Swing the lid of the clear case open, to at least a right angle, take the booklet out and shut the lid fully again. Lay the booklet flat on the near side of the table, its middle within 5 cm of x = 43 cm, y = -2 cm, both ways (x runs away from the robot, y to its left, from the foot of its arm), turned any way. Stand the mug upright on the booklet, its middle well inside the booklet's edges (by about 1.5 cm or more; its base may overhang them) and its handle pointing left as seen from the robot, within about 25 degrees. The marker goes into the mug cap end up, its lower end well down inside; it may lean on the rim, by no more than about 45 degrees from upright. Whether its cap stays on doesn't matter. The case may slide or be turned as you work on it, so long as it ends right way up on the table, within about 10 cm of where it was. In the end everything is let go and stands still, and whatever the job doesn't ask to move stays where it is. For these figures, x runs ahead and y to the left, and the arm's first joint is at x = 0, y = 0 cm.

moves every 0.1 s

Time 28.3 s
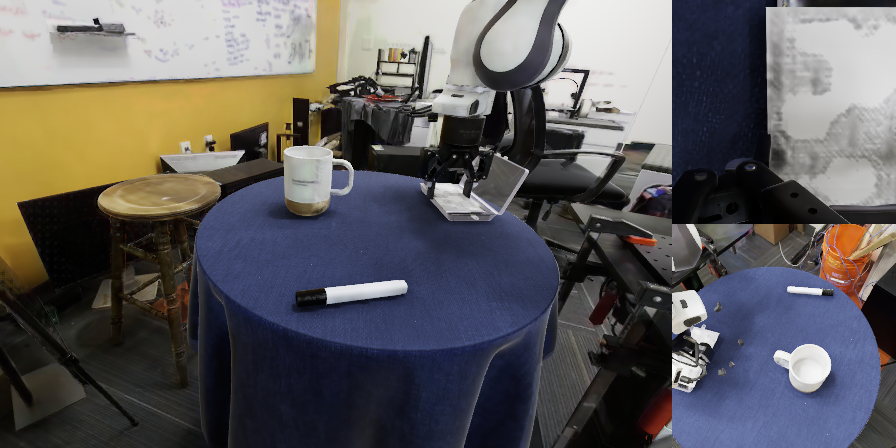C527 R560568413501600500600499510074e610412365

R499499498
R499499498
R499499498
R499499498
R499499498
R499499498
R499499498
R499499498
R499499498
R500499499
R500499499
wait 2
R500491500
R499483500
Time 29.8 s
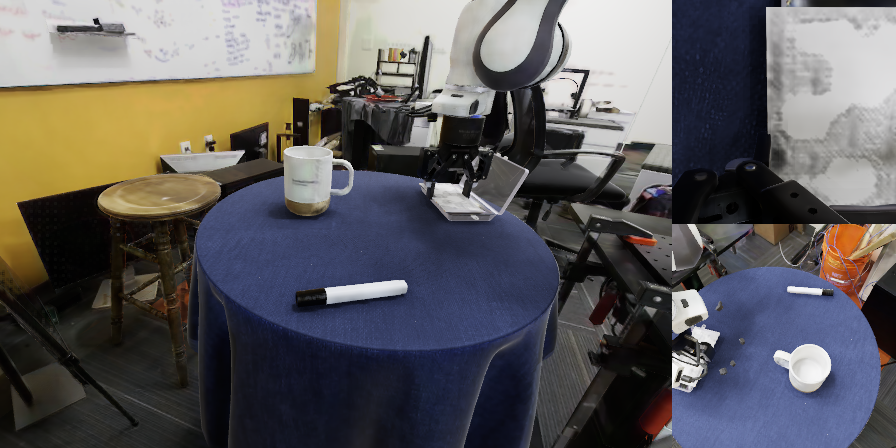C527 R559568412501600500599499510074e610412365

R497473496
R495464493
R495469478
R495477465
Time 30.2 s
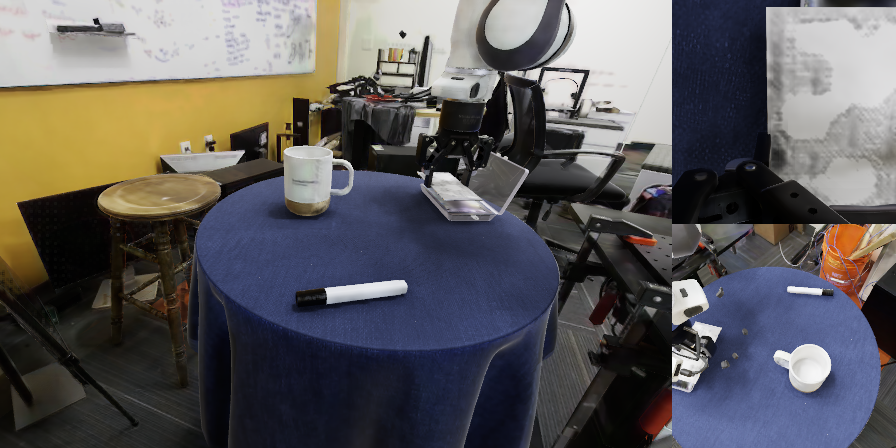C527 R557562411500600501599500511074e613409362

R496486455
R497493450
R497496451
R496497453
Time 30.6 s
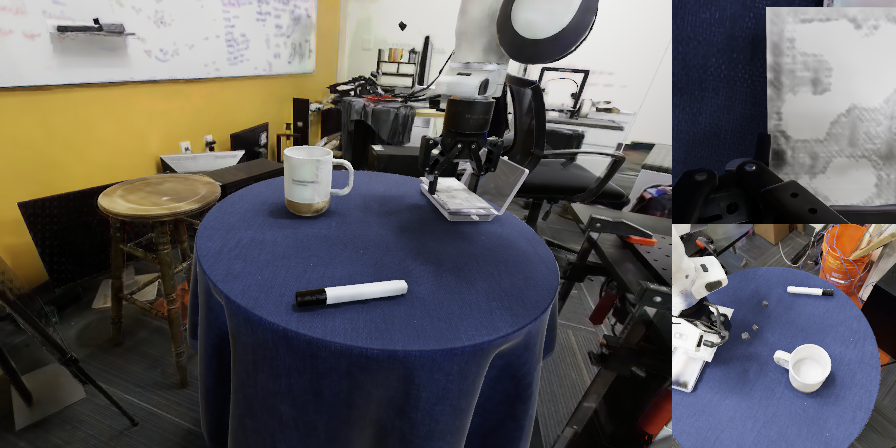C527 R555560396501600499599499511074e615406356

R497496468
R496496469
R495497467
R494497461
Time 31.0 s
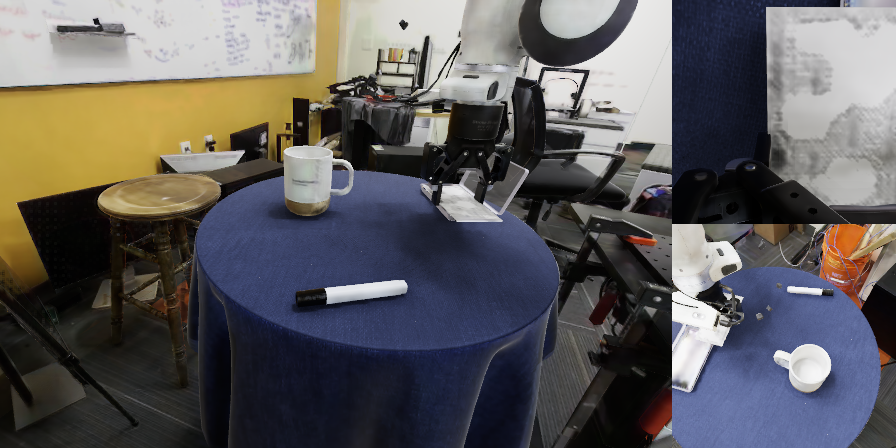C527 R553560383501600499599499511074e615404351

R495497469
R494499468
R494500469
R494501470
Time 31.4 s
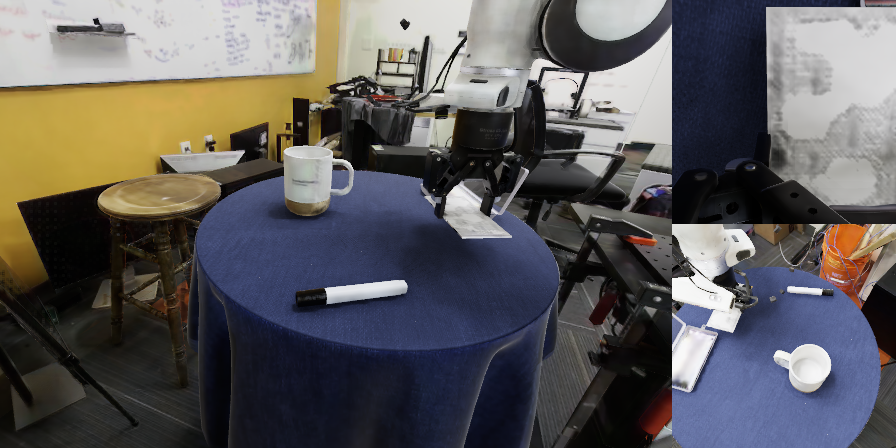C527 R552561372501600499599499511074e614404348

R495509478
R497514487
R498519495
R498518500
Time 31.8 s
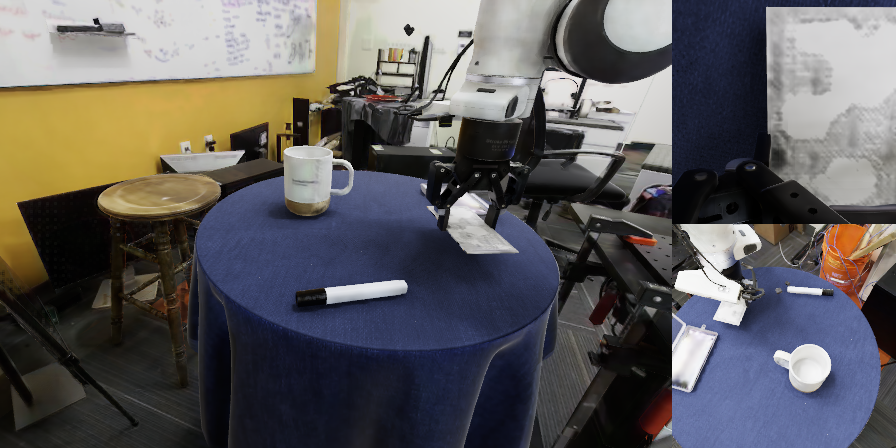C527 R552563366501600500599499511074e613404346

R497518502
R495517503
R494516503
R494514504
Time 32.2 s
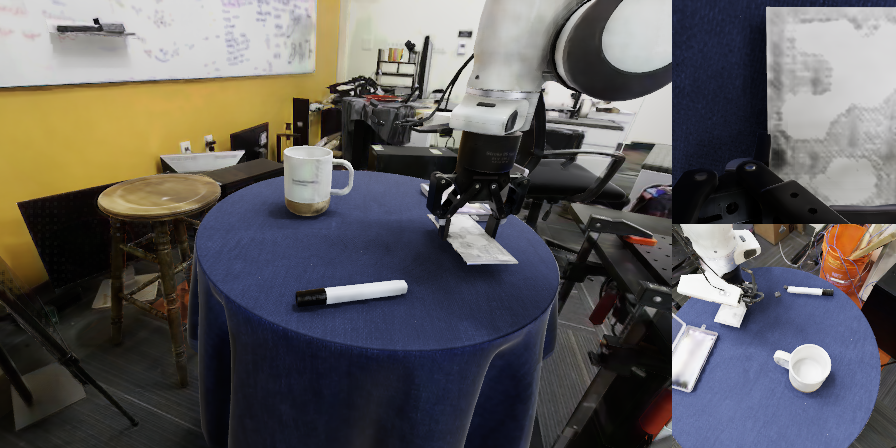C527 R553567366501600500599499511074e609406348

R493514504
R492514504
R492514505
R492513505
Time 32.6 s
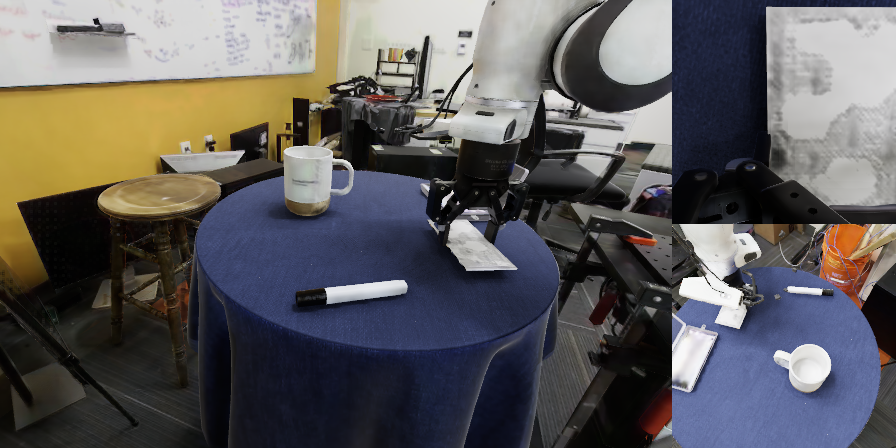C527 R553569366501600500599499511074e608408348

R492510505
R492508505
R492506505
R493505505
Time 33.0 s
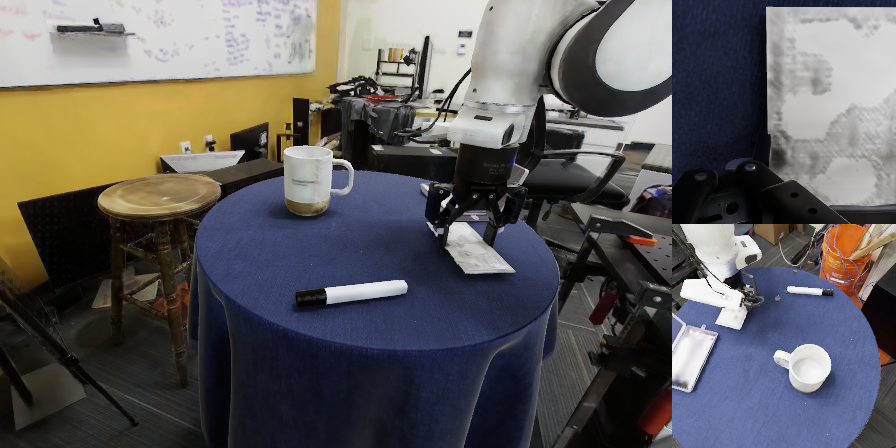C527 R552570366501600500599499511074e606409349

R493505505
R494505504
R496504504
R498503503
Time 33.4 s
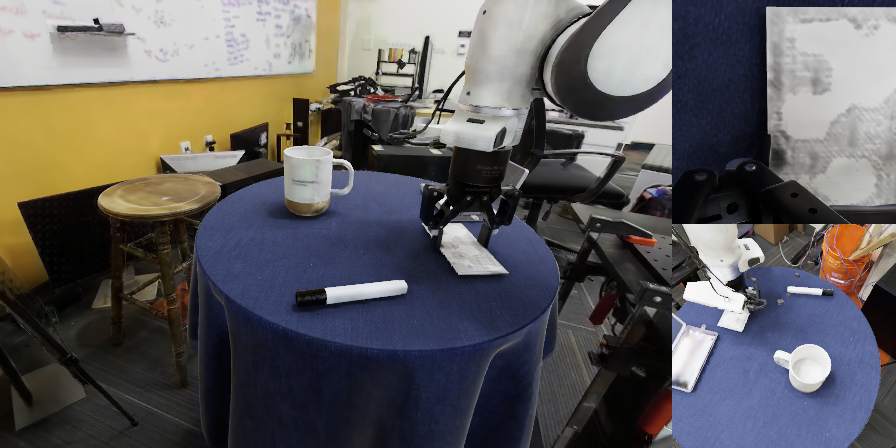C527 R551571367501600500600499510074e605410349

R500501502
hold
hold
hold
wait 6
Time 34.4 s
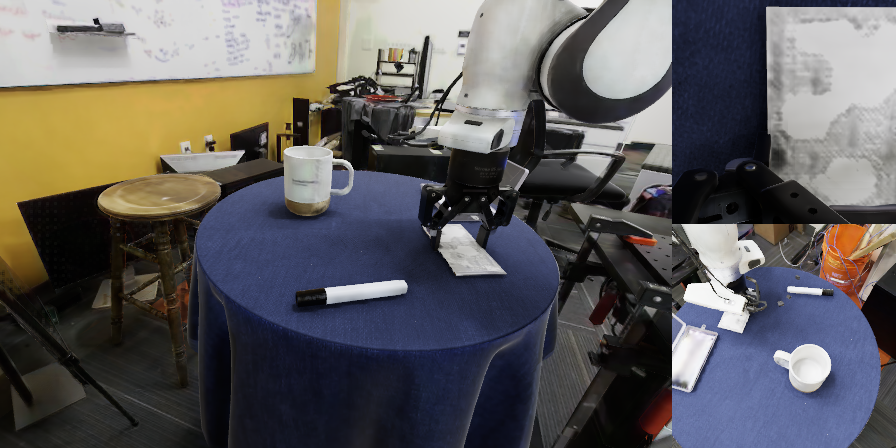C527 R551572367501600500600499510074e604410350

R501499500500500501514
R501499500500500501514
R502499500500500500514
R502499499500500500509
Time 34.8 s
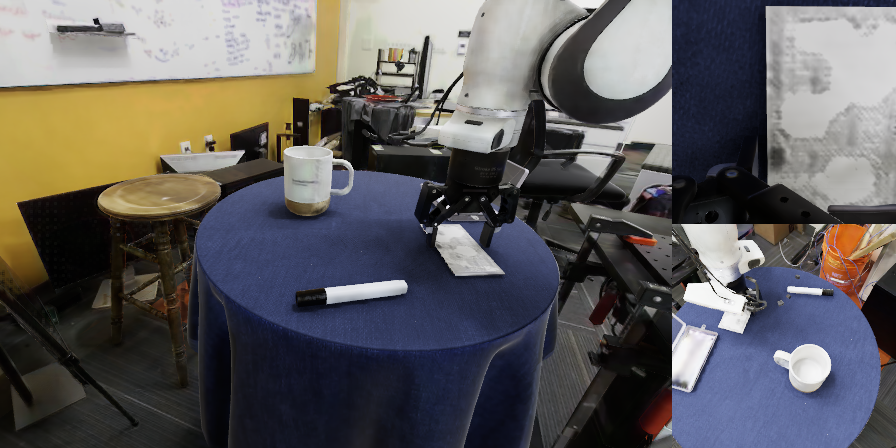C527 R550572367501600500600499510088e604410350

R502499500
hold
hold
hold
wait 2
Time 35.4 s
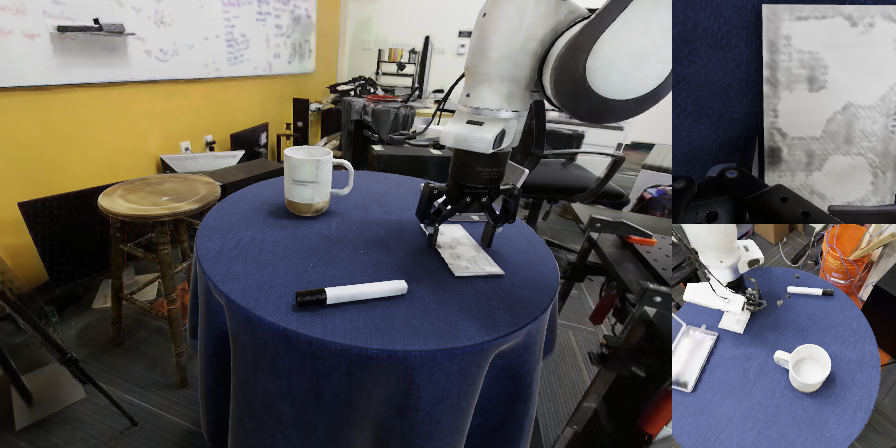C527 R551572367501600500600499510088e605410349

hold
R500491500
R501483500
R515475505
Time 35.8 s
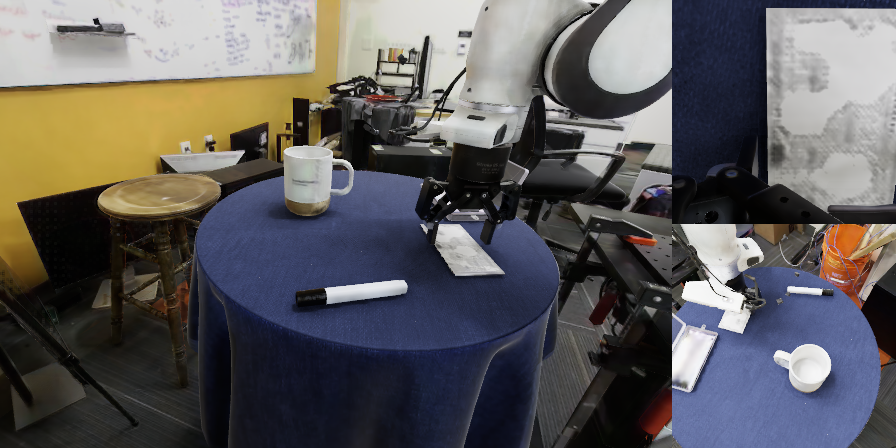C527 R550570367500600501600500509088e607409349

R530469509
R542470513
R548473515
R549476514
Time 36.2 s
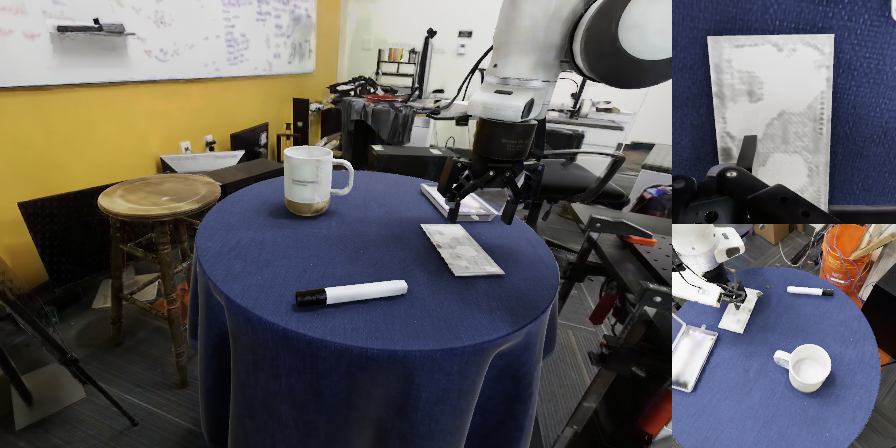C527 R560562372499600501600501507088e617403348

R537483509499497498500
R536484509499497499500
R537483510499497499500
R542482513
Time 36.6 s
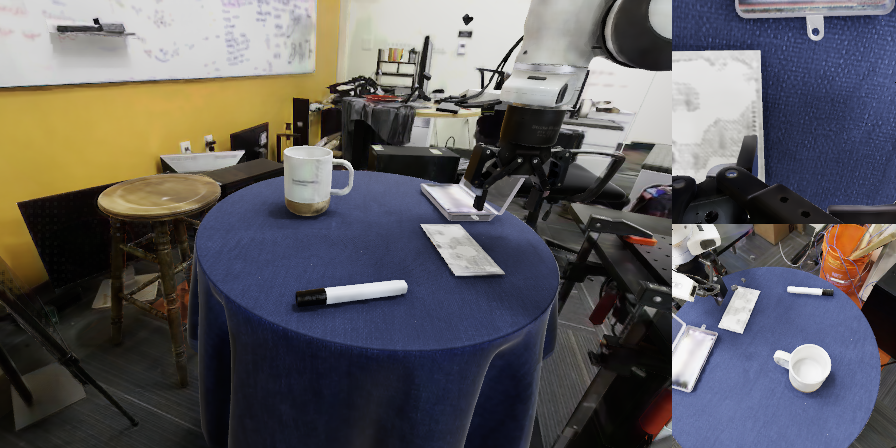C527 R571558376500600501600500508088e626399347

R534485511
R531484517
R528485523
R528485528
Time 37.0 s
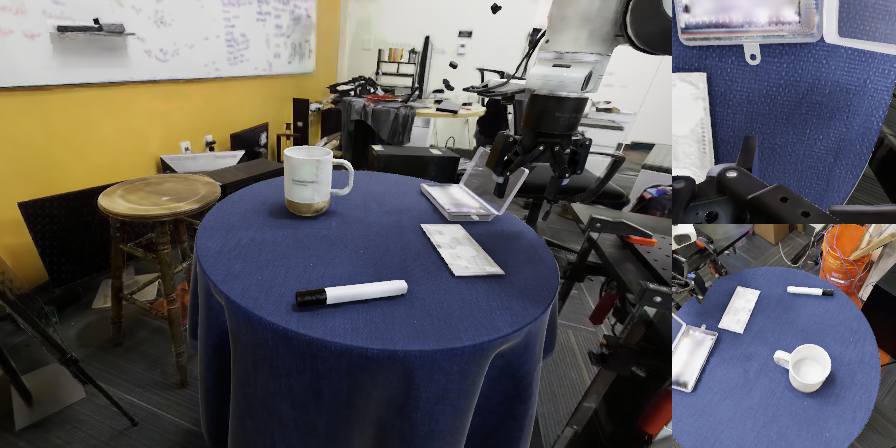C527 R580555382500600501600500508088e634396345

R520489537
R511492542
R504495540
R496498544499498498500
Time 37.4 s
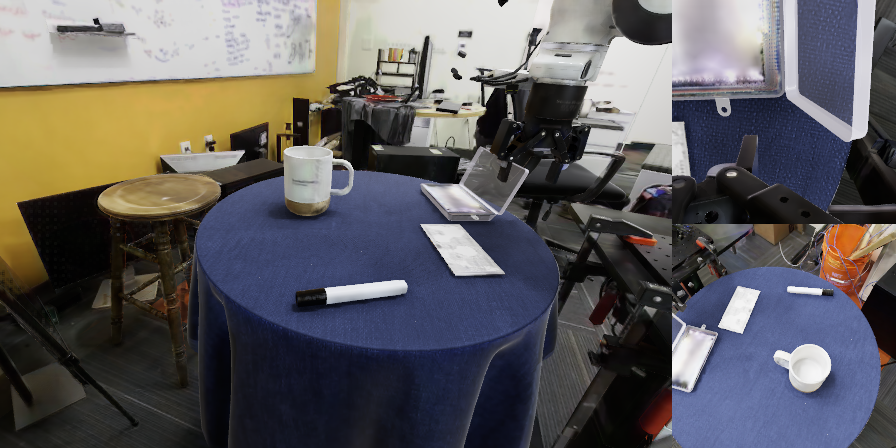C527 R585551393499600502600501508088e637396346

R491501547498498498500
R490504544498498498500
R480507541497498498500
R469508536497498498500
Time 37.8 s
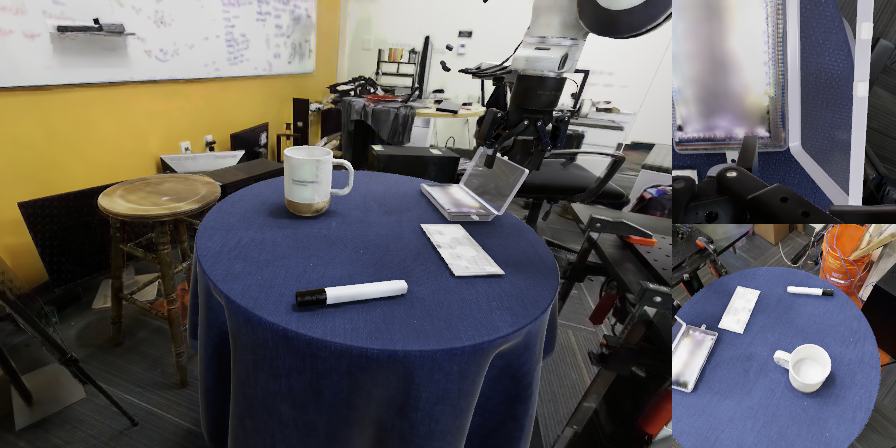C527 R582549405499600503600501508088e635397350

R471508525497498498500
R463508518496498498500
R456508512496498498500
R460508507496499499500
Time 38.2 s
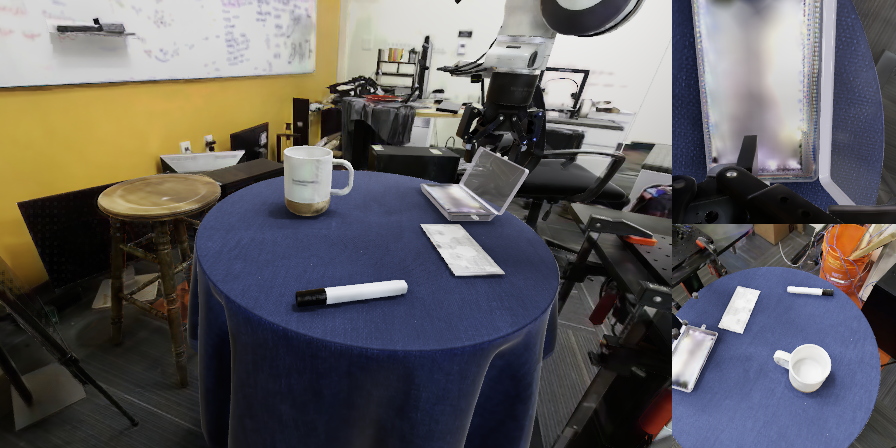C527 R574549411500600503600500510088e630399353

R454509504496500499500
R450511501496501499500
R455511499497501499500
R453517498497501499500
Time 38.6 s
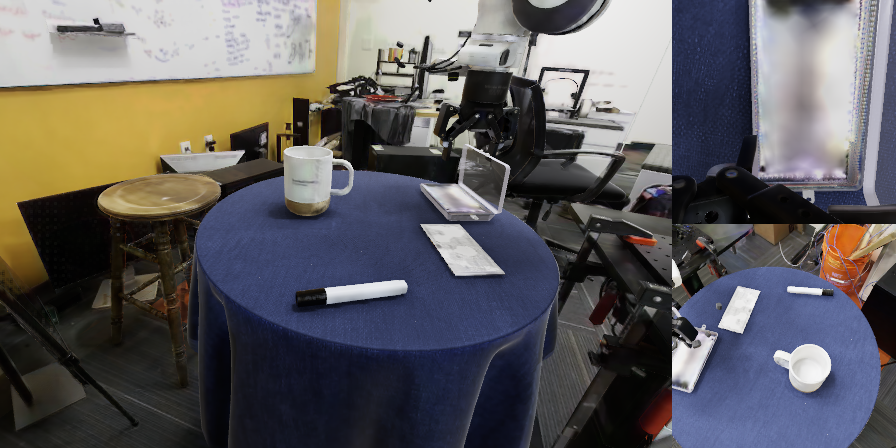C527 R564549412499600503599500511088e624402355

R453523498496501499500
R455528498496501498500
R457533499496502498500
R467528499496502499500
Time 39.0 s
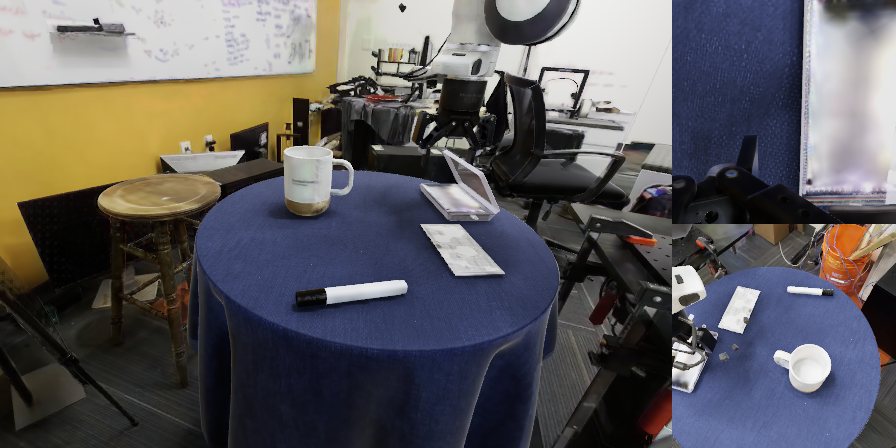C527 R555553412500600503599500511088e618405358

R472529499497502499500
R475528500497502499500
R478524499497502500500
R479524498
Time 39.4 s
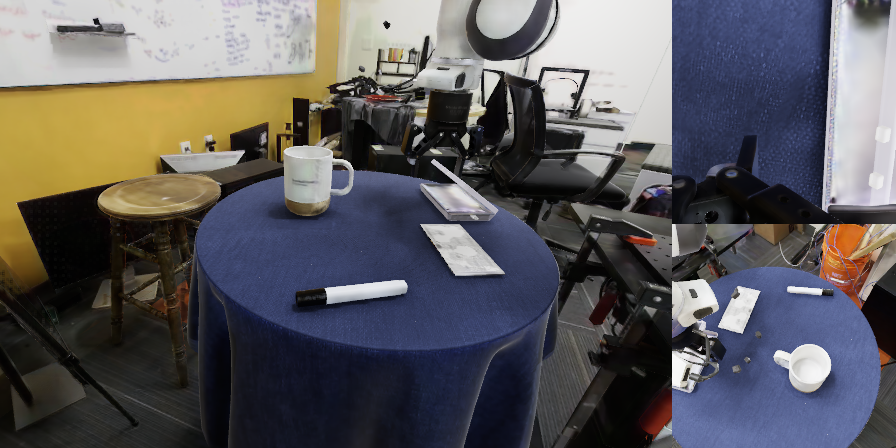C527 R551559412501600502599499511088e612409361

R481523498
R482521497
R483521497
R484521497
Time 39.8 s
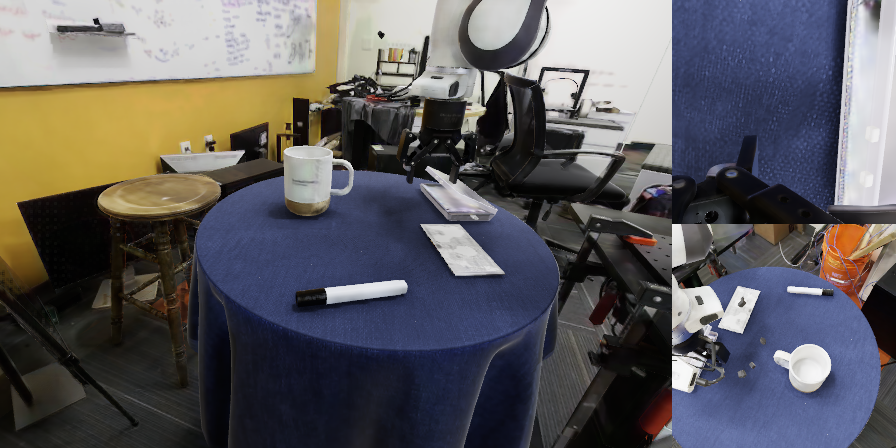C527 R549562412501600502599499511088e610411363

R485520497
R486520497
R486520496
R486518496
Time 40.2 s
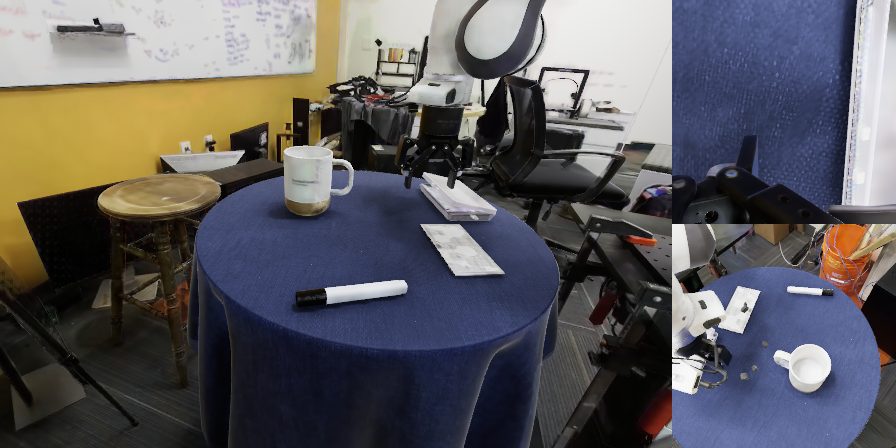C527 R549565413501600502599498511088e608413364

R487515496
R487513496
R487511497
R488511496
